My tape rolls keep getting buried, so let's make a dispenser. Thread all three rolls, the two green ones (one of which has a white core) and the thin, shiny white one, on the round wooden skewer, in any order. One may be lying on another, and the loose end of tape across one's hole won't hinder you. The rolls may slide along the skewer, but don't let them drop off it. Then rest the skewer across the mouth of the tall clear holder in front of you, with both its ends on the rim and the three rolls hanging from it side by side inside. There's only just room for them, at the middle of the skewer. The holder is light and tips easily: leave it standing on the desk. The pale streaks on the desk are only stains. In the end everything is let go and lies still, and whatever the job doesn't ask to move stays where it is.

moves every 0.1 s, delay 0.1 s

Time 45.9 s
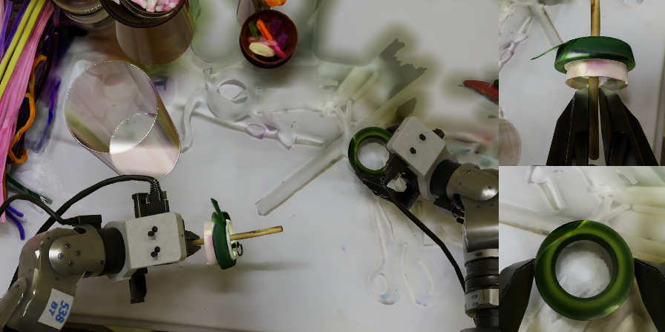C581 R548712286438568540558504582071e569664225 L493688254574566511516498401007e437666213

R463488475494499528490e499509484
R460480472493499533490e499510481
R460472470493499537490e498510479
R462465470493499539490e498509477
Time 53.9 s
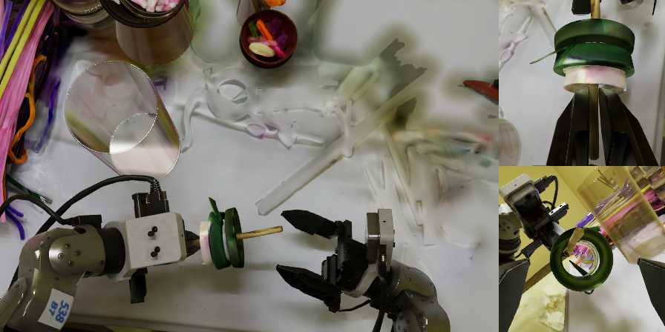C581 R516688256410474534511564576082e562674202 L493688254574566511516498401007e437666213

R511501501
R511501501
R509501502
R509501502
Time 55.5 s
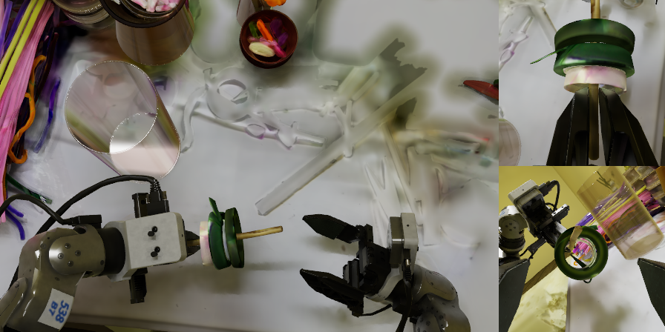C581 R522688255410474534510564576082e566672202 L493688254574566511516498401007e437666213

R505500503
R504500503
R502500502
hold
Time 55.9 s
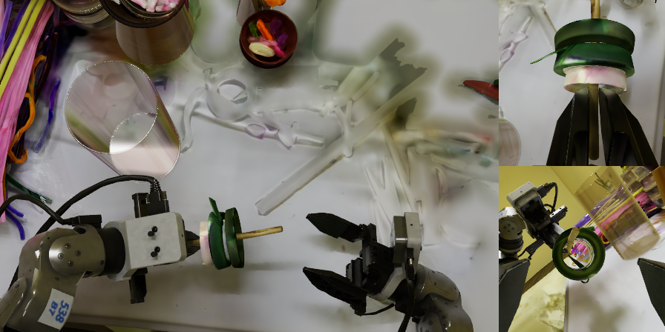C581 R523688255410474536511564576082e566672202 L493688254574566511516498401007e437666214

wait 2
L500496501500501499494
L501491503
L502481506500502499494
L502475508499503500494
L501466511499504500494
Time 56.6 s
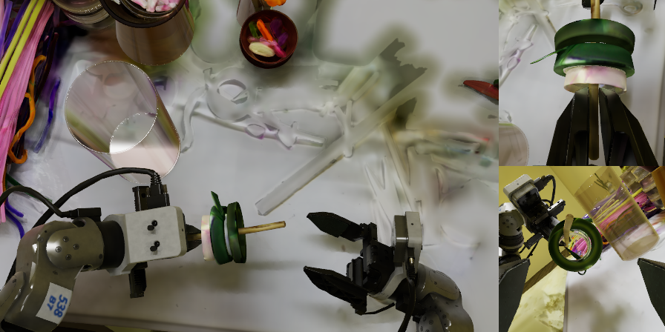C581 R524688255410474536512564576082e566672202 L493684256575565510514500401007e437665217

L500462513498503500494
L496460518497499500494
L493461521496497500494
L488464527496493500494
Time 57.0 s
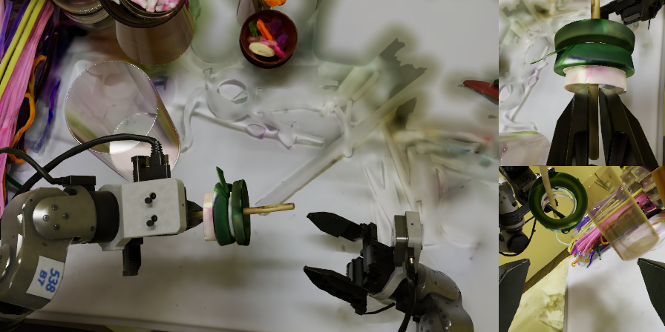C581 R524688255410474536512564576082e566672202 L494669262575565508510501400007e437658229

L485466530496491500494
L481470530497489500494
L478473530497487500494
L477481525497487500494
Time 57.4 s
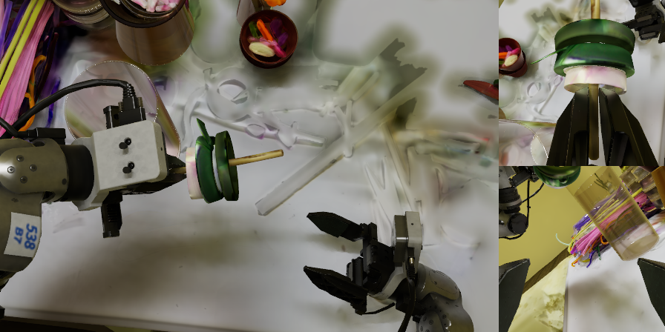C581 R524688255410474536512564576082e566672202 L490657272574566514518500402007e438648236

L478486520498488501494
L480490515499490501494e494484496
L486492511500493500494e495487496
L489494507500494499494
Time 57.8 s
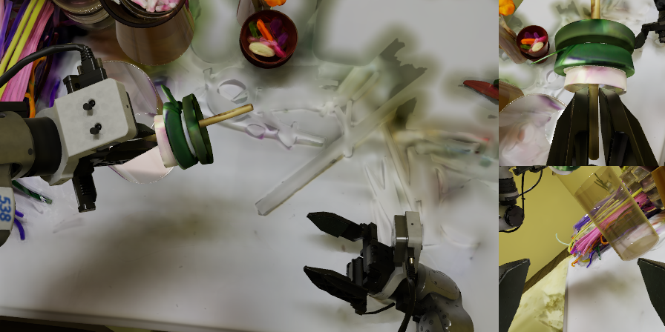C581 R524688255410474536512564576082e566672202 L483653279570568521531498405007e436643237

L491495506500495499494
L489494506500494500494
L489494506500495500494
L490495505500495500494
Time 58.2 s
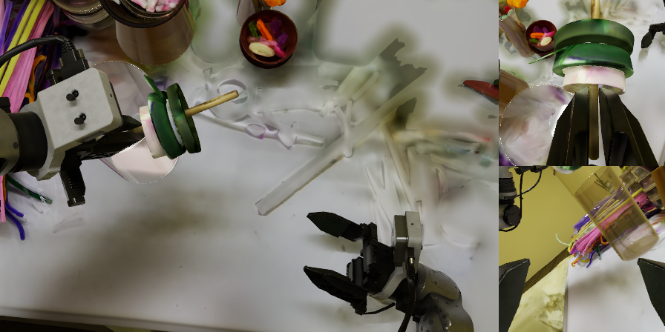C581 R524688255410474536512564576082e566672202 L480652280569568524535498406007e435641236

L491495505501495500494
L491495505501495500494
L491495505501496500494
L493495504501497500494e497493497
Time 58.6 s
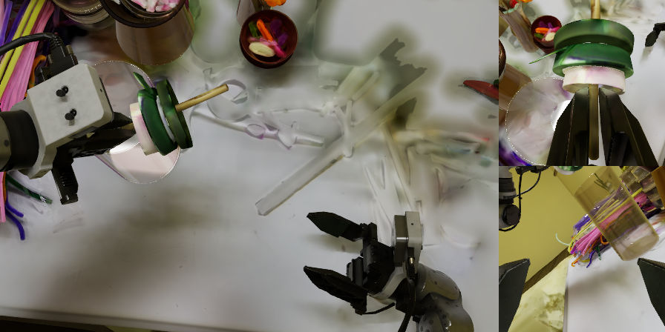C581 R524688255410474536512564576082e566672202 L478652281568569526538497408007e435640235

L496495503e498494497
L499495502
L500496502
L499496502
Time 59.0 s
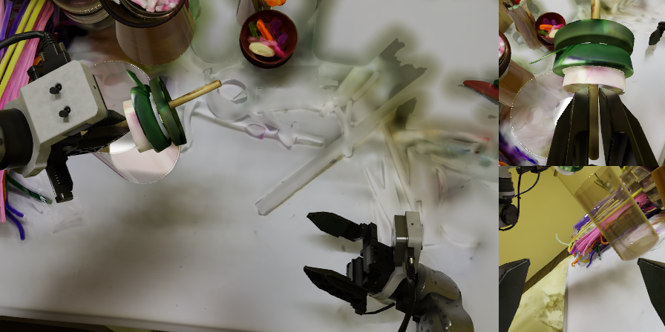C581 R524688255410474536512564576082e566672202 L477652281567569527540498408007e434638235

L499497502
L499497502
L500498501
hold
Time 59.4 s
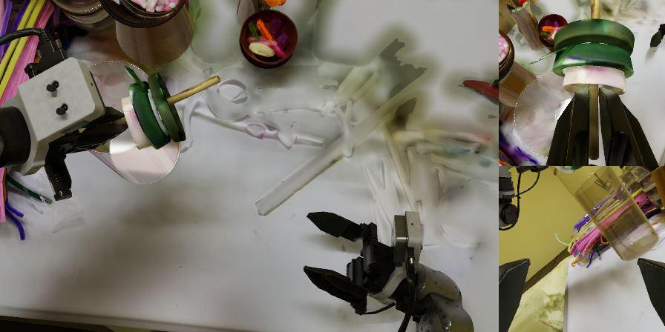C581 R524688255410474536512564576082e566672202 L476651282567569528540498409007e434638235

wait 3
L496500501499498500494
L493500502499497501494
L486501505499494502494
L481503507498492504494
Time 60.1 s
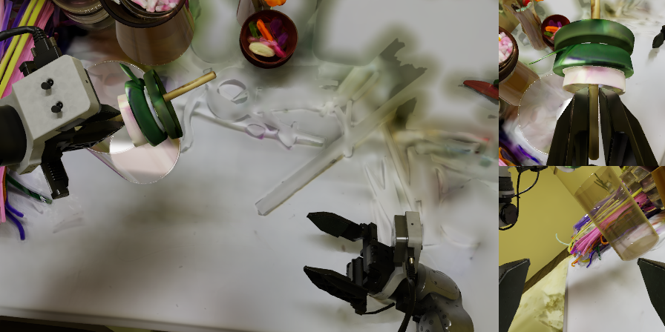C581 R524688255410474536512564576082e566672202 L475650282566569530542498409007e434638234

L477504509497489505494
L475505509497489505494
L478508508496490505494
L482509506497492504494
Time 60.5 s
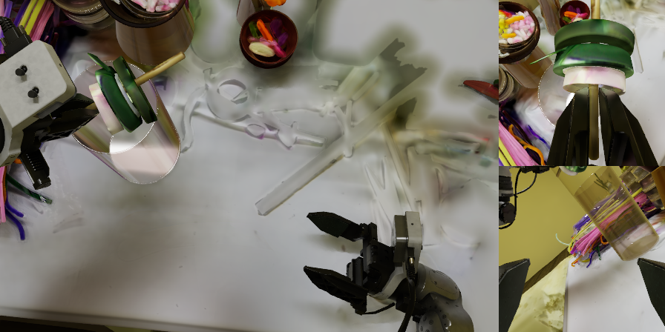C581 R524688255410474536512564576082e566672202 L468651285559573535553498415007e433636234

L490511504497495504494
L494513502497496504494
L496517501497497504494
L498519500497498503494
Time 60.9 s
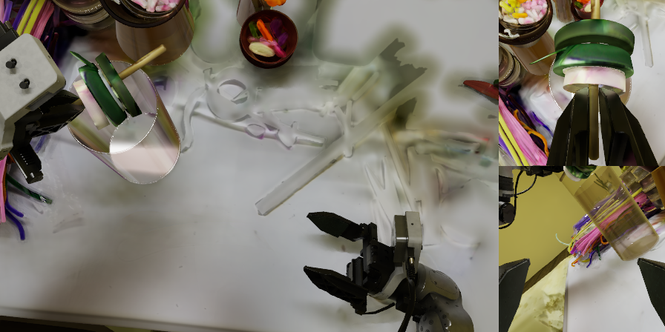C581 R524688255410474536512564576082e566672202 L464654287554576536558498419007e433636233

L500520499498500503494
L501518500499500503494
L501511500
L502509501
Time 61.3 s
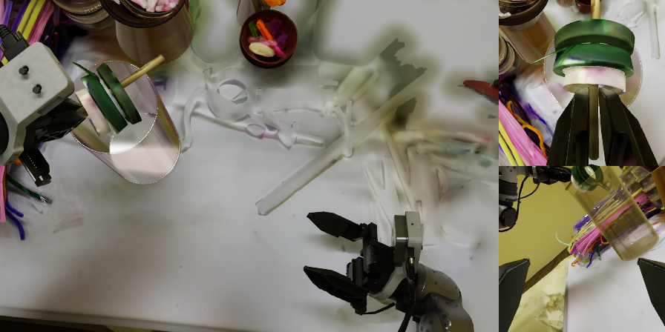C581 R524688255410474536512564576082e566672202 L464661286551579535560497420007e433638233

L501510501500501502494
L501511500
L501510500
L501510500
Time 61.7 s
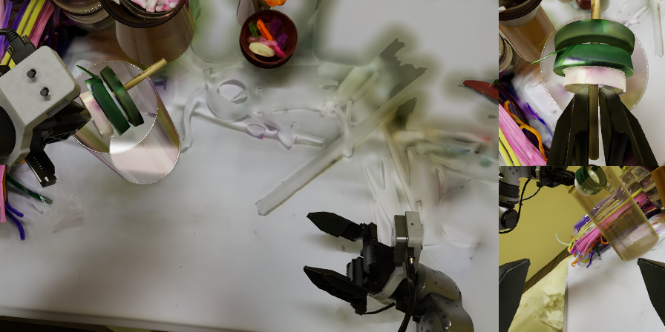C581 R524688255410474536512564576082e566672202 L464664286550580534560497420007e433640233

L502507500
L501505500
L501505500
L502504500
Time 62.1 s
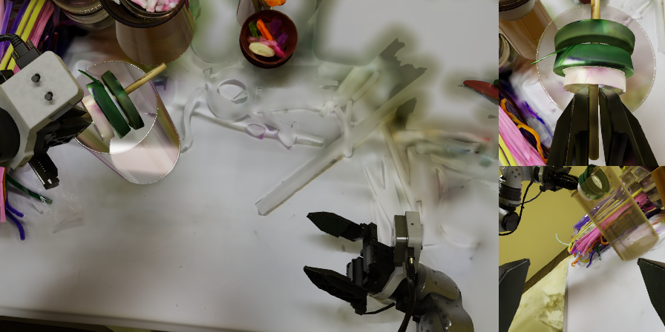C581 R524688255410474536512564576082e566672202 L464667286549580534560498420007e433641232

L502504500
L502502500
L502501500
L502501500
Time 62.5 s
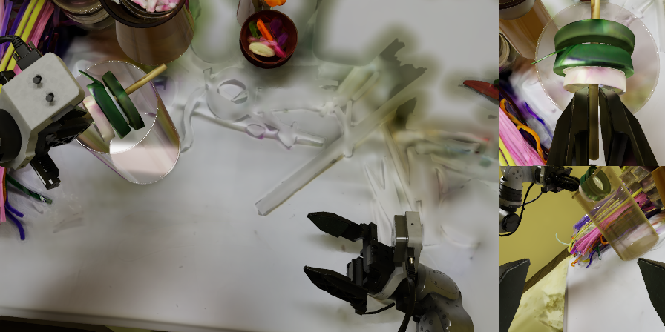C581 R524688255410474536512564576082e566672202 L464668287549580535560498420007e433642232

L502501500
L502501500
hold
hold
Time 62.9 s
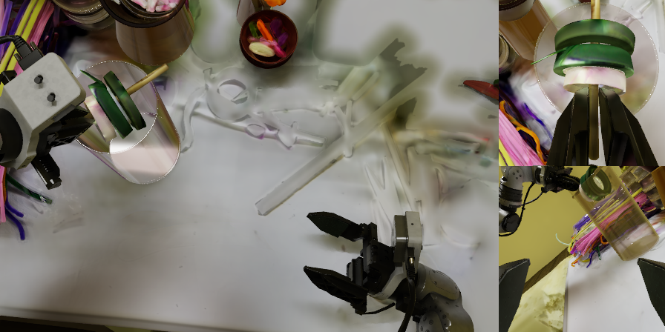C581 R524688255410474536512564576082e566672202 L464668287550580534559498419007e433642232

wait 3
L500501500499500501519
L500501499499500501519
L500500500499500500514
hold
hold
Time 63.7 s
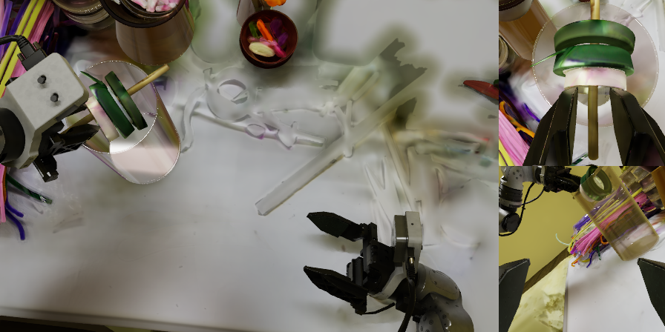C581 R524688255410474536512564576082e566672202 L464668287549580534559498419024e433642233

hold
hold
L498497499
L497495498
L492488494
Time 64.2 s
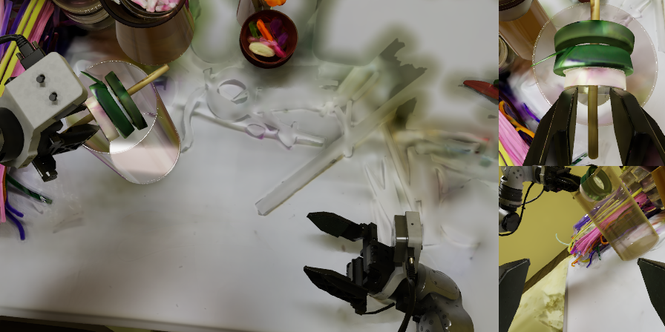C581 R524688255410474536512564576082e566672202 L464668286549580534559498419024e433642232

L488483491
L483477486501500500540
L480475483501501499540
L482479484501501499540
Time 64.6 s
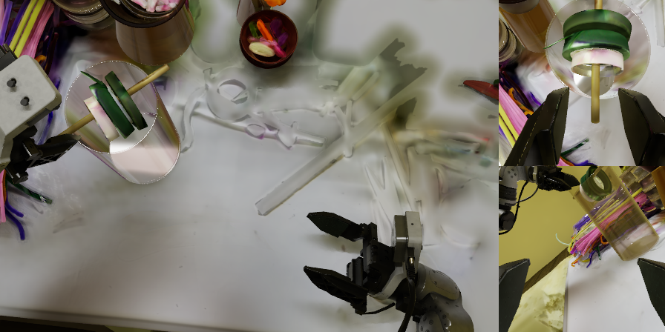C581 R524688255410474536512564576082e566672202 L458662283548581535560499420047e431638229

L486485487500501499526
L494492493500501499513
L497496497
hold
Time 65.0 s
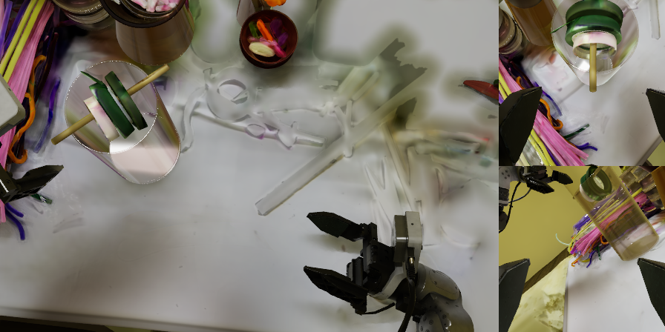C581 R524688255410474536512564576082e566672202 L454657280548581534559499419081e429634225

hold
hold
hold
hold
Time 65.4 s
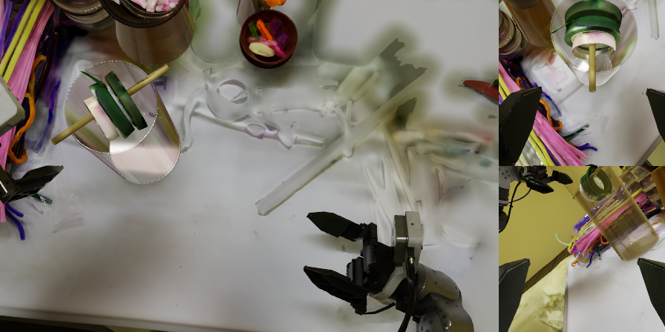C581 R524688255410474536512564576082e566672202 L454657280549580534559499419081e429634225

hold
hold
hold
hold
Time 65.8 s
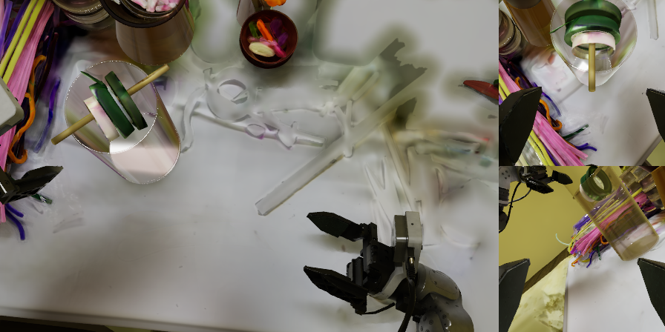C581 R524688255410474536512564576082e566672202 L454657279549580534559499419081e429634224

hold
hold
hold
hold
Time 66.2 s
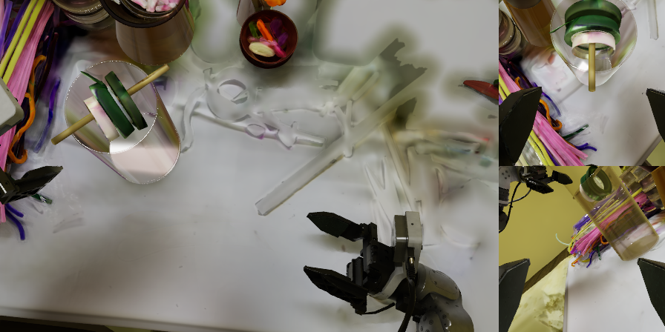C581 R524688255410474536512564576082e566672202 L454657279549580534559499419081e429634224

hold
hold
hold
hold
